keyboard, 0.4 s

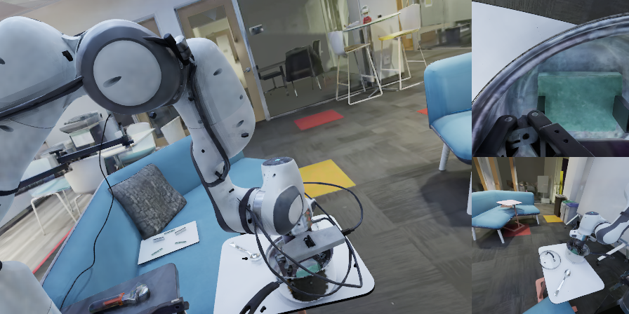R 20 592 609, 0 100 0, -98 0 -21, 69. Camera 609, -10 33 94, 96 29 0

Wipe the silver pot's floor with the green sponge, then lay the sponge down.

> a6 w26 x40
